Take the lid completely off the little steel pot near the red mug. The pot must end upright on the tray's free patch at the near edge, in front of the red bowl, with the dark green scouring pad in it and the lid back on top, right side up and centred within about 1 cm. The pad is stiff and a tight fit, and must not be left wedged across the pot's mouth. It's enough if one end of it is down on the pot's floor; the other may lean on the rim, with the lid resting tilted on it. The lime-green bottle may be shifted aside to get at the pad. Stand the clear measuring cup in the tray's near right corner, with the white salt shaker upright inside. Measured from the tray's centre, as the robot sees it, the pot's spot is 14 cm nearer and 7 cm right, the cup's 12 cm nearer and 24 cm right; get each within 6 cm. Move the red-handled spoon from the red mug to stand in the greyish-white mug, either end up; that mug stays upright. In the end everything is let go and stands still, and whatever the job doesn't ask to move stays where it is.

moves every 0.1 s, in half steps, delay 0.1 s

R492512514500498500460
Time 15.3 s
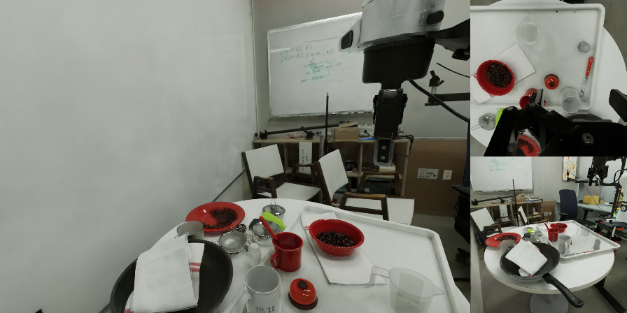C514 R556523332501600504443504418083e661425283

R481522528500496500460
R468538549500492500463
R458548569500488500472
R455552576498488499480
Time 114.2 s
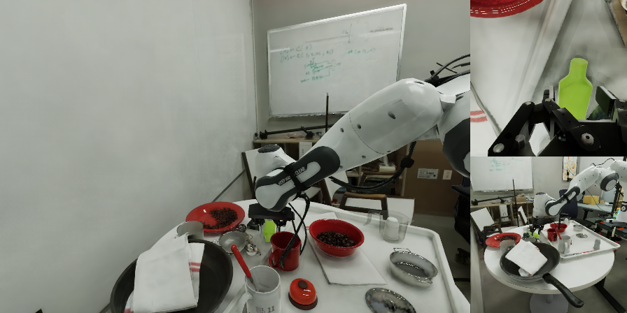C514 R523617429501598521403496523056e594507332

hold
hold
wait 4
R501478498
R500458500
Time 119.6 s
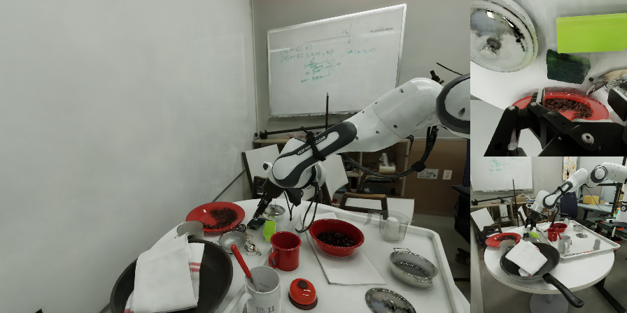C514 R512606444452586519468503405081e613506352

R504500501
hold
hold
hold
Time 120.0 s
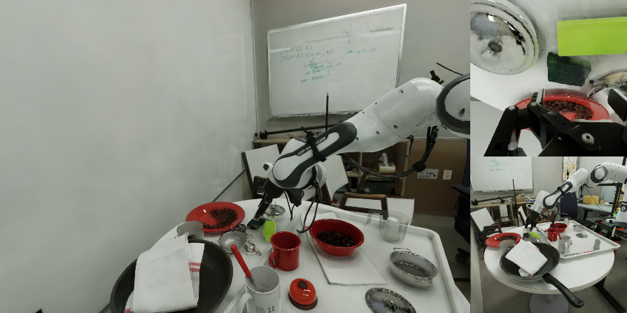C514 R512606444453586519468503405081e613506352

R500496497
R502510501
R503524502
R505536504
R504546505
R500548507
R496546509
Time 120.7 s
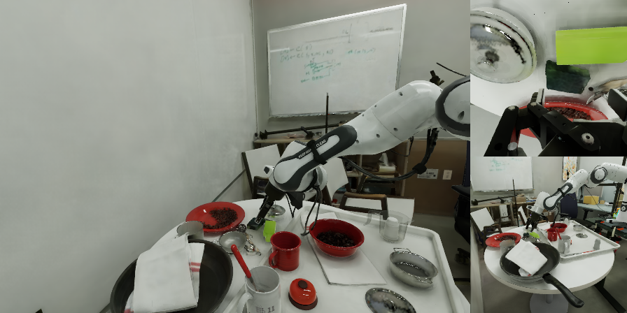C514 R514610443454587518468503405081e613508352

R492538514
R491532516505502504500
R488526516505500504500
R490522517505500504500
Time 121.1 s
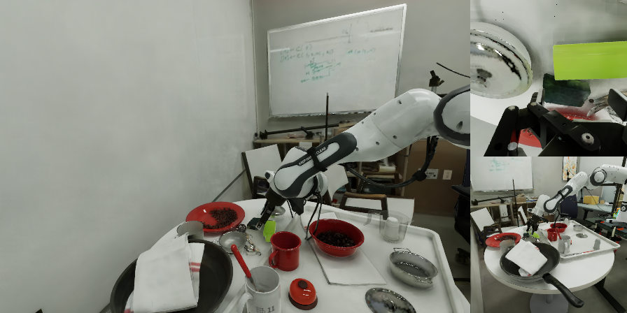C514 R515615442454587518468502405081e613511351

R490516517505500504500
R491512516
R491508516
R492506514
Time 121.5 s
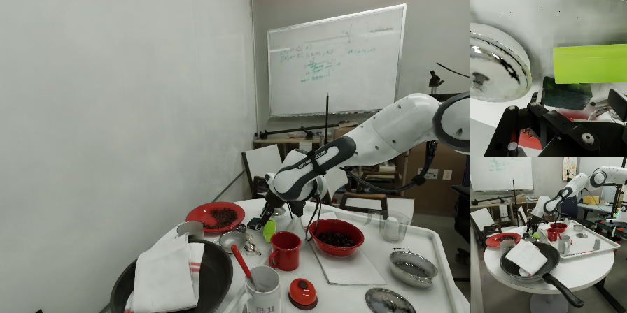C514 R514617442454587518468503405081e612514351

R494506515
R495508514
R495506514502500504460
R495500514502500504460
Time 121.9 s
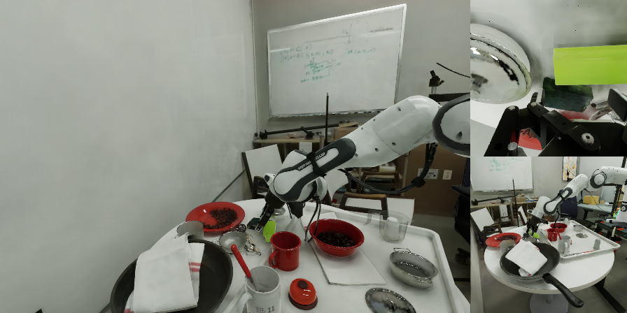C514 R514618443454587518468503405080e612515351

R495494514502500504460
R494488511502500504460
R494486505500498503460
R494490501499498502460
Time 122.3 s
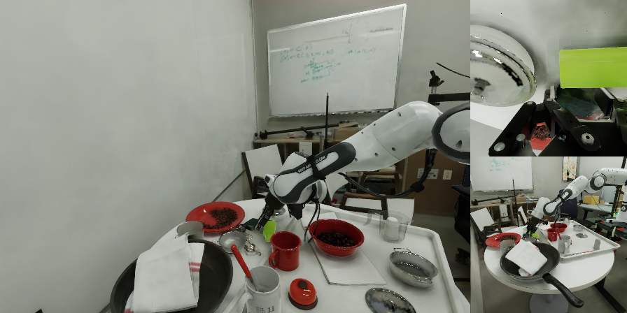C514 R514619444453586520467504406048e612518350

R497492498499498502460
R500496497500500500464
R502500497500500500473
R502500497500500500481
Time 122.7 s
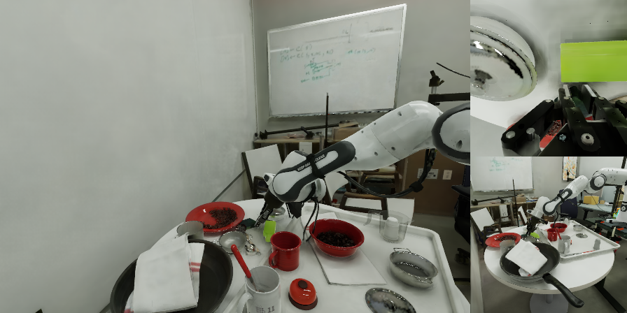C514 R513617445453586520468504405014e612519350

R502500497500500500490
hold
hold
hold
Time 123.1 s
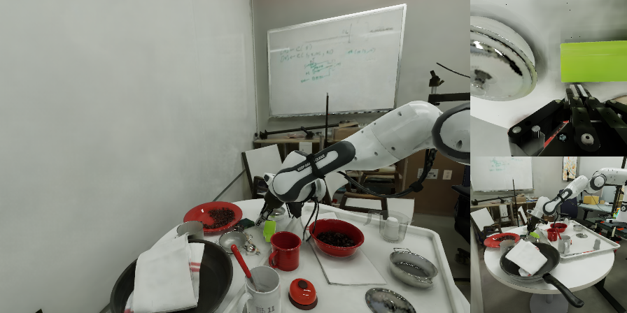C514 R513617444453586520468504405000e612519350

hold
hold
hold
R502496501
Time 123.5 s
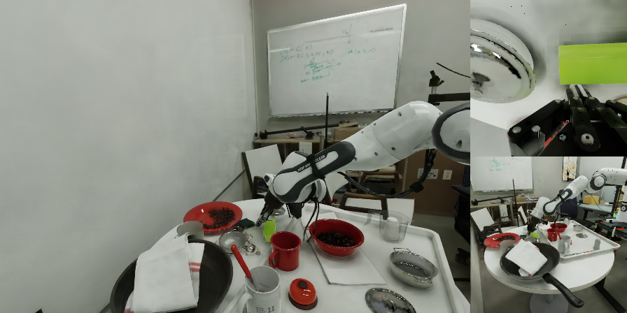C514 R513618444453586519468504405000e612519350

R502496501
R504474498
R507454498498502499500
R516416489497504498500
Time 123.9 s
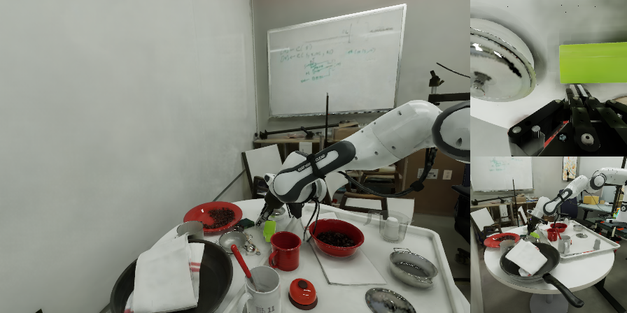C514 R513617444453586520468504406000e612516350

R524384481495506496500
R554376458490512493500
R582382434487520490500
R606420417482524487500
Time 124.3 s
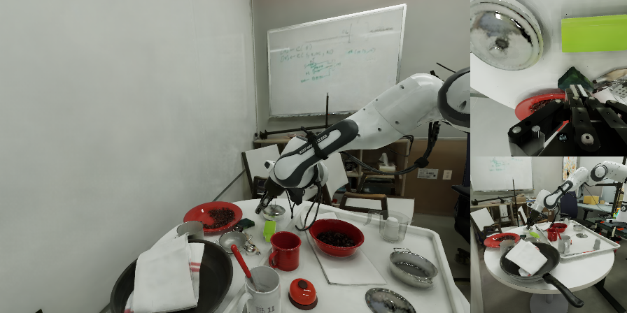C514 R513600445452585523466506406000e614500352

R625478391476524482500
R613540387477518480500
R610558390479518482500
R575536431488516489500
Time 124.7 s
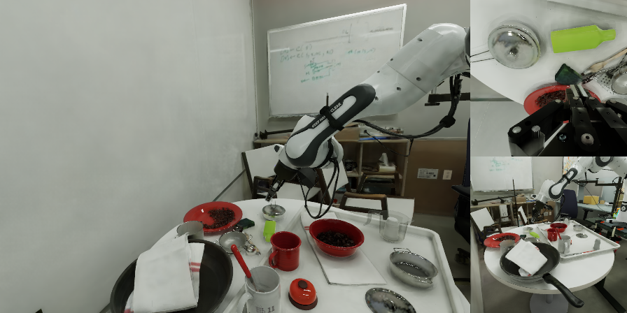C514 R525590436458588521459502409000e619478349

R567504448490520493500
R568482453490522493500
R573474450490526493500
R557474461492522494500
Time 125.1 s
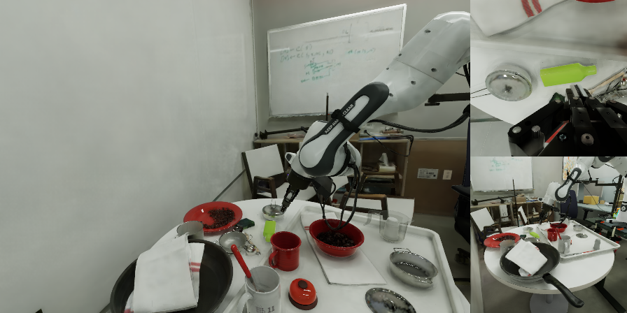C514 R536595427463591518453499412000e621470347

R559476459495522494500
R561478456493524492500
R566482449493526492500
R548482463495522494500
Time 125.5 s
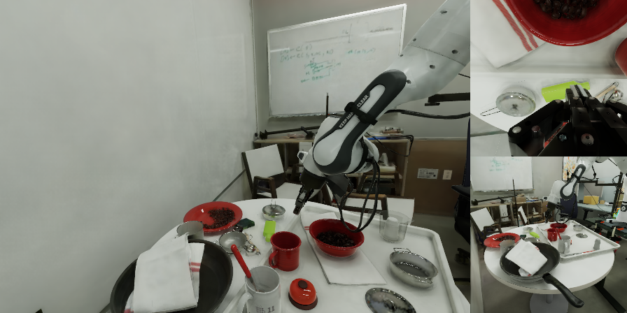C514 R547593419469593517446497416000e624461342

R546482462495522494500
R549482462494524495500
R557484455492526494500
R541484469495522496500
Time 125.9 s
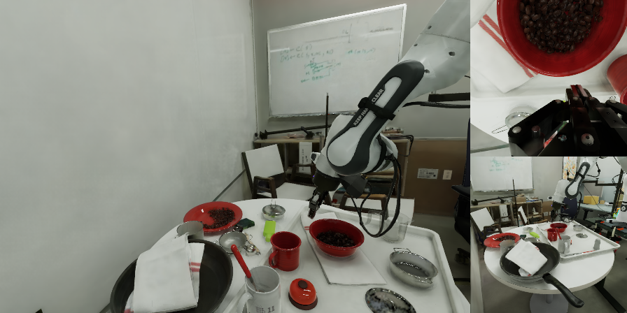C514 R557593411474595516439497421000e625455337

R543482467496522495500
R544482465496524495500
R551484459495526494500
R535482471495522496500
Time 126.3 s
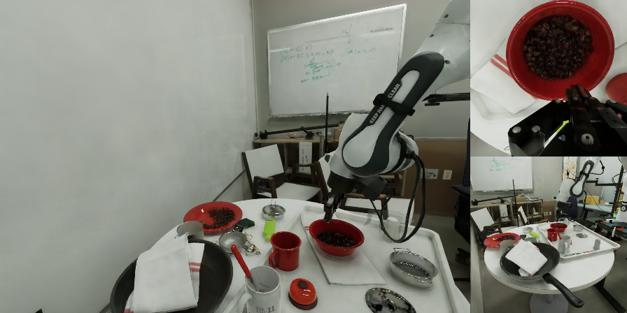C514 R568593404480597514432496426000e627450333

R535482471495522496500
R539480469495524496500
R548482463495526494500
R531482473496522495500
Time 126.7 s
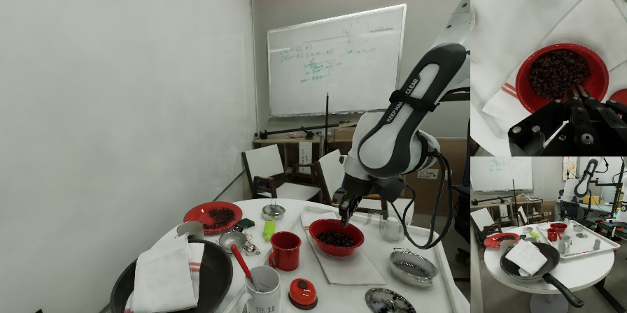C514 R577593396485598512426497433000e629445328

R532482471495522496500
R533484470495522496500
R544486465494524495500
R530486477495520496500
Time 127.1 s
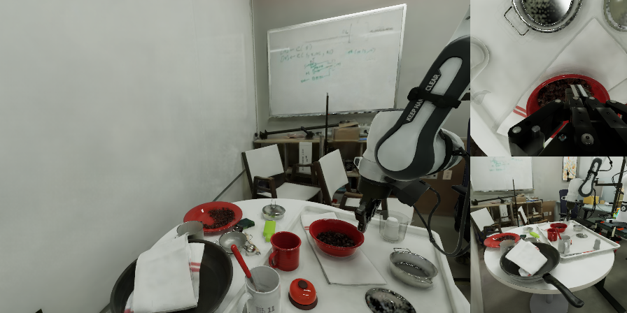C514 R587593389490599509420498440000e631442324

R531486476497518498500
R532488474497520498500
R541490469495520496500
R526488482497518498500
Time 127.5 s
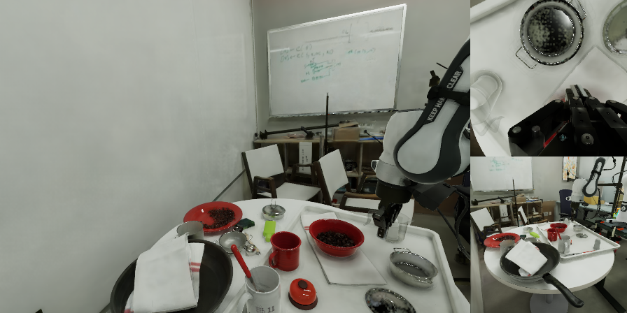C514 R597594381494600506416498446000e633439321

R524490485500516497500
R517490490501516498500
R516492492501514498500
R511492498503514500500
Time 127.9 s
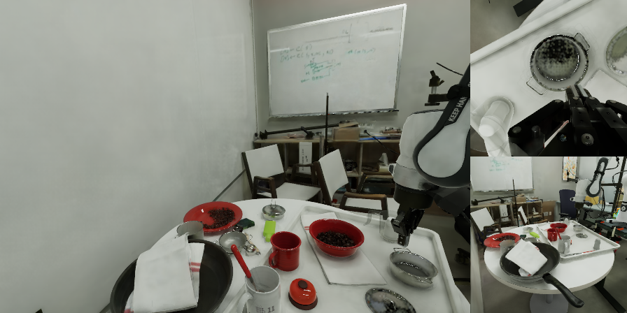C514 R605595374497600503413499451000e635437318

R505490506503512500500
R494488515503510502500
R487488520503510502500
R484488525505508504500
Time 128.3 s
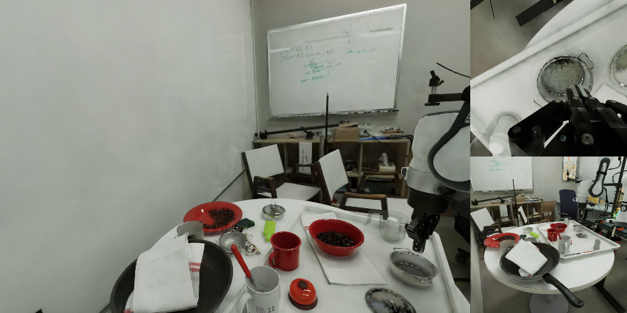C514 R611596369499600501411500454000e637436317

R485488526506510502500
R487490528506510502500
R487490528504510501500
R487490528503508502500
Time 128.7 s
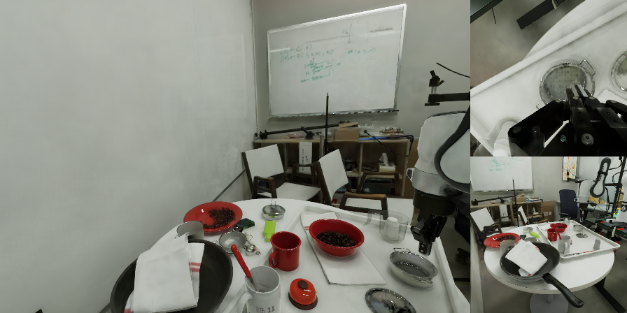C514 R613596367500600501411500455000e637435316

R480488530505508504500
R475488534505506504500
R473486539505506504500
R471486541505506504500
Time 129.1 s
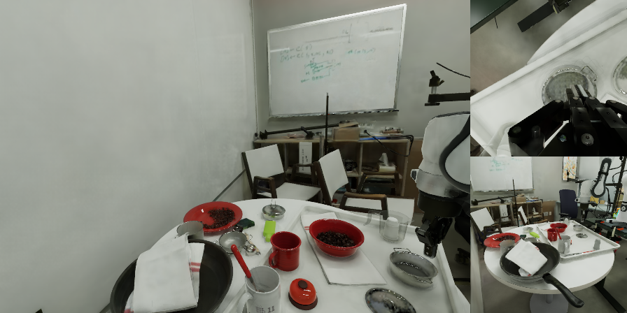C514 R615597365500600500410500456000e638435316

R471486541505506504500
R471488541505506504500
R471490538505506504500
R477494530
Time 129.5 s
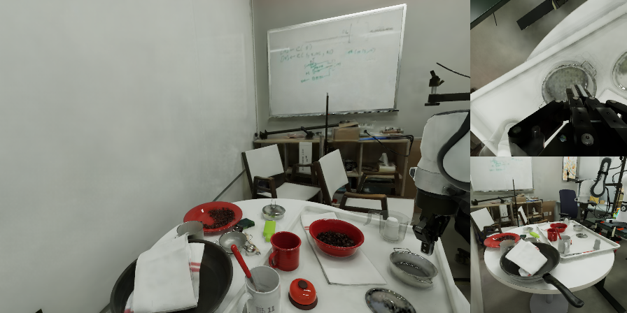C514 R613595368499600502410500457000e638435316

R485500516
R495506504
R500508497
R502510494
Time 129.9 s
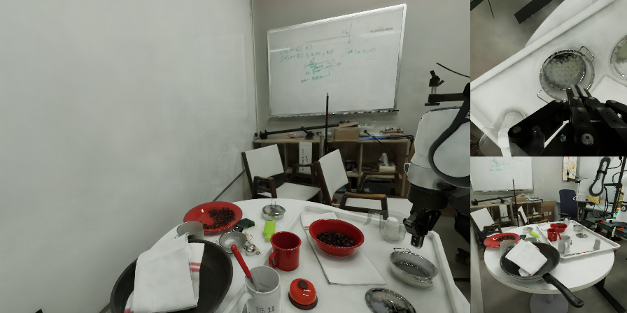C514 R611594371498600504409499459000e638435316

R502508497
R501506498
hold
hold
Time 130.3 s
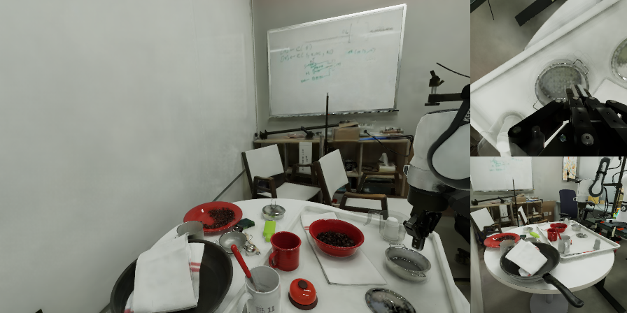C514 R611595371499600503409500459000e637435316

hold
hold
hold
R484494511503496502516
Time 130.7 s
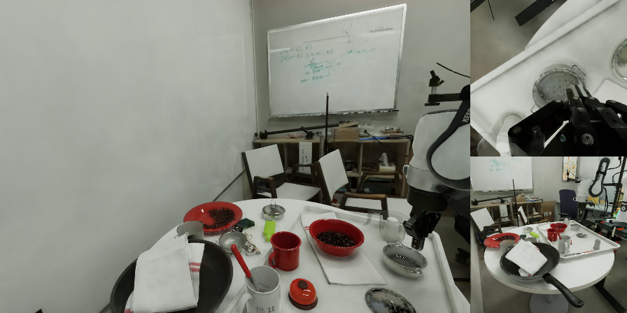C514 R611595371499600503409500459000e637435317

R468490523508494506516
R444484538513490510513
R427482547516486512505
R422482554519484514500
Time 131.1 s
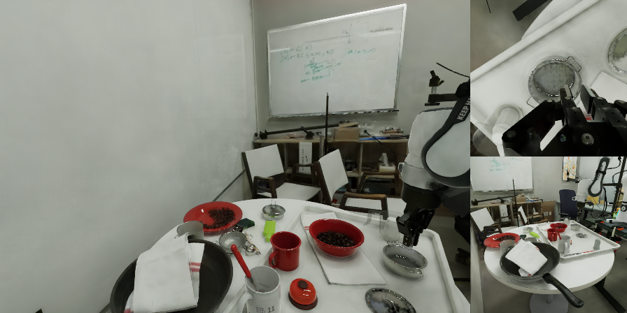C514 R606594374496600505410499457016e636436317

R421486558520482513500
R425488563520482513500
R422490566520484513500
R443496552516488512500
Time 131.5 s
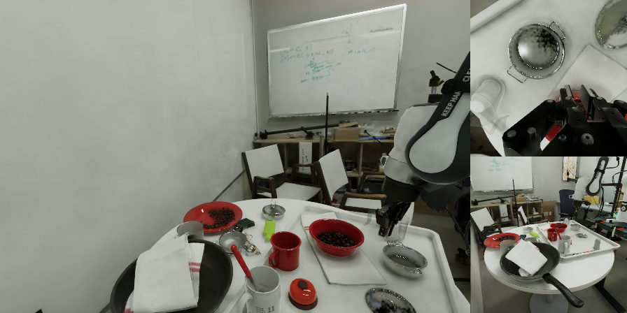C514 R594590381489599513413497451015e635437318

R443498552516488512500
R439500554517486510500
R429498561519486512500
R441500548516488509500
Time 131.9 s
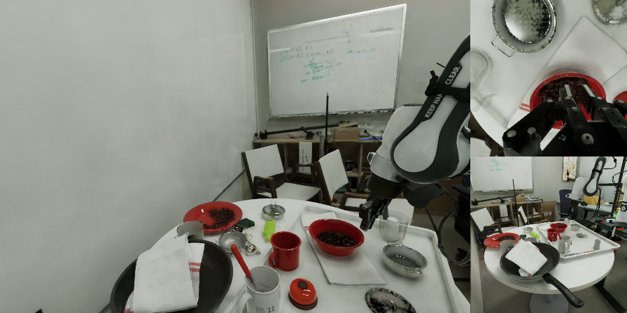C514 R585589388483597519415496447015e633439321

R437502550514488508500
R433504555516488509500
R422504564517486510500
R437506550513488510500
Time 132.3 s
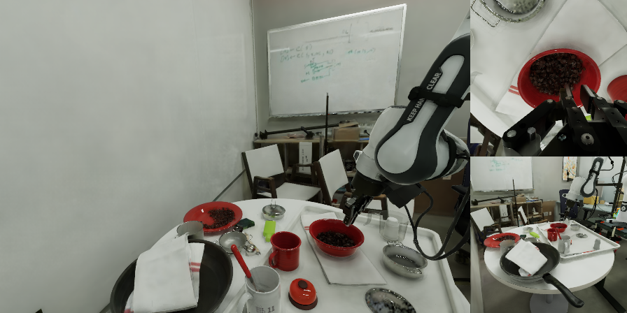C514 R576588394479595523418495444015e630442325

R436508552513488510500
R432508557514488508500
R423506565517486510500
R437506550514488508500
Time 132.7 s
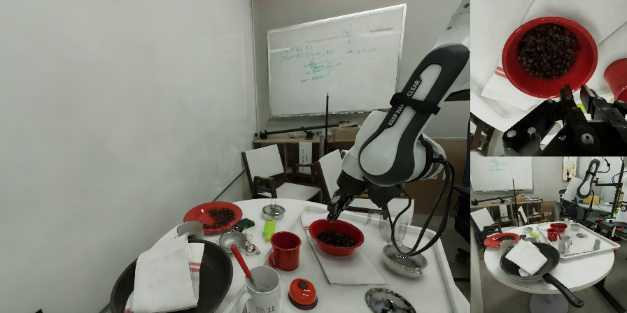C514 R566588401474593527420495441015e627446329

R431508551514486508500
R429508554516486509500
R419506561517486510500
R435506549514488508500
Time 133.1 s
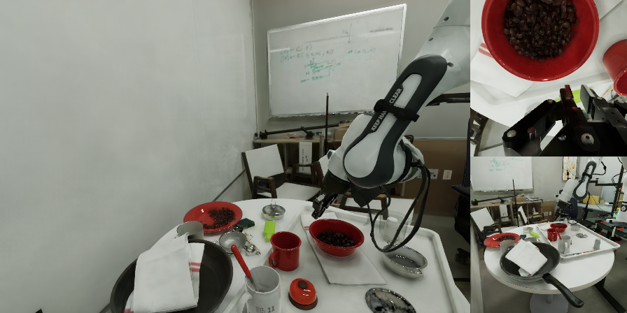C514 R557588407470591530422495437015e624451332

R433508552514488508500
R428508556516486509500
R416506562517486510500
R433506549516488509500
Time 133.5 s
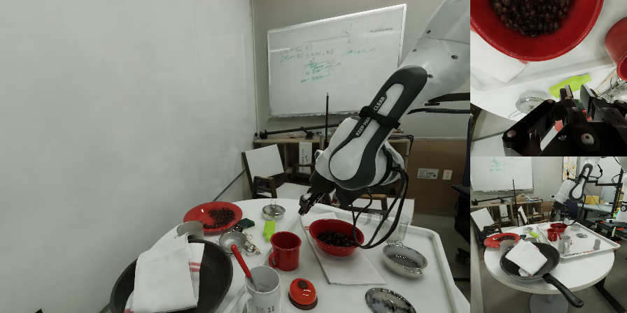C514 R547589414466588532425495434015e621457336

R430508553516488509500
R426508555517488510500
R416506562519486512500
R431506551516488509500
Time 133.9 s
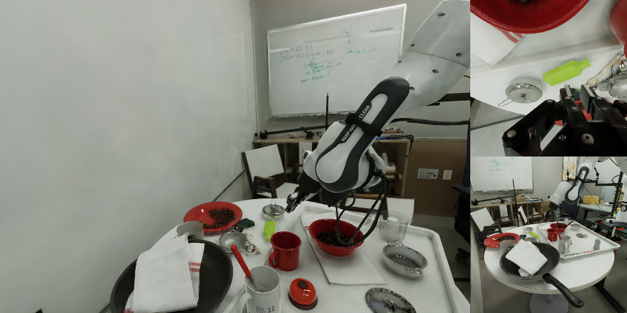C514 R538589420461585535427495431015e618463339

R430510553516488509500
R425514556516488509500
R416514562517488510500
R433514549516490509500
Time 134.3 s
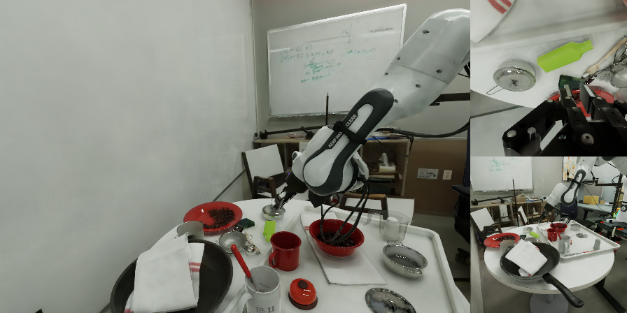C514 R528590427457582537430496428015e615471343

R431524551514490508500
R429532554514490508500
R421536561516488509500
R438532549512490507500
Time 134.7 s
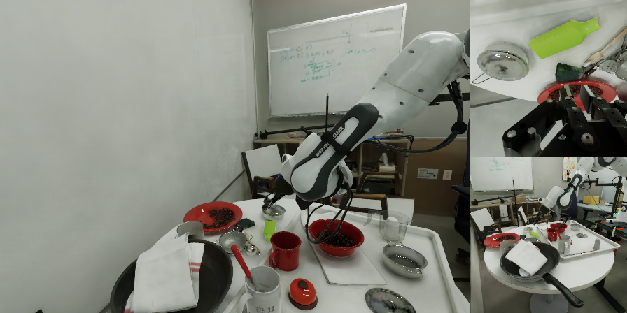C514 R519593433453579540433497426015e612480345

R442538547511492506500
R449538544509492504500
R450536543509492504500
R456532542509492504500
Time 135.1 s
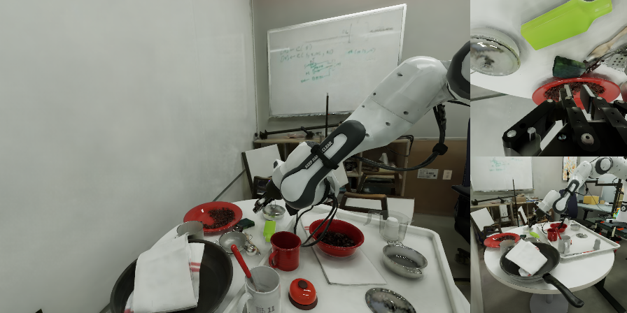C514 R511598438450576541435498424015e609492347

R464528538509494504500
R473522532508494503500
R478518529508496503500
R482514524506496502500
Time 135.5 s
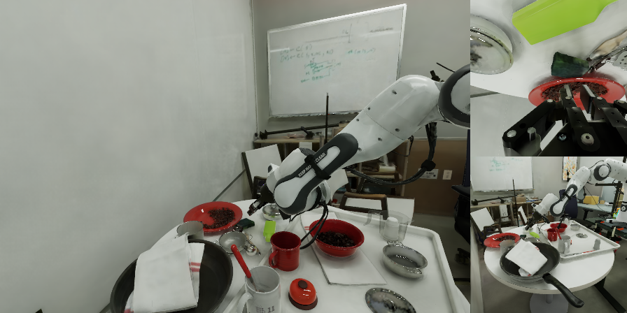C514 R506602441448574542436499423015e607501347

R483512522506496502500
R486514522506496502500
R489514522506496502500
R489516522506496502500
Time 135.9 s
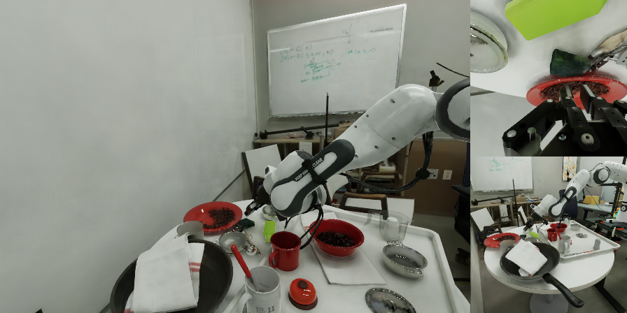C514 R503603443447573542436499423015e606507346

R494512518504496501500
R498508516
R500504513
R503502512
